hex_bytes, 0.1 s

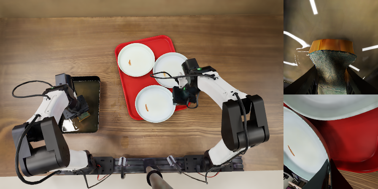R 151 860 233, -33 93 -17, 94 33 -2, 3. L -277 874 196, 1 100 -2, 84 0 54, 46. Camera 894, 0 95 30, 100 0 0

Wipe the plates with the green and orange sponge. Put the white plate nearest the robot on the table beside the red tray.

7CD7C076D7FA7F3807FFF7F47FC7288097E88008F9
